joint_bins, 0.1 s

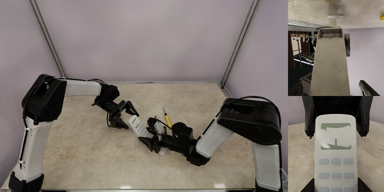R joints 58 116 36 69 -2 -1, 242 10 77, 48 86 -20, 87 -49 -1, 54. L joints -28 127 92 -61 76 -84, 277 66 129, -48 -84 -24, 87 -49 -1, 76. Camera -166 7 644, 77 0 -64, 0 -100 -1

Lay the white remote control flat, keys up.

128 128 128 128 128 128 36 131 125 129 121 130 131 218
